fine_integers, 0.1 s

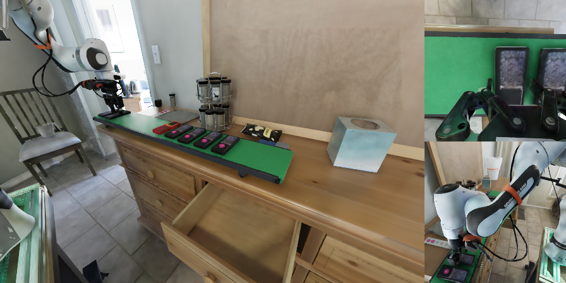R 461 404 62, -1 0 -100, -26 97 1, 67. Camera 250 -611 335, 59 66 -47, 73 -68 -4
46069,40358,6163,4071,-31048,-62,6701

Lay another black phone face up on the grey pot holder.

46198,40205,5937,4053,-31119,-99,6674
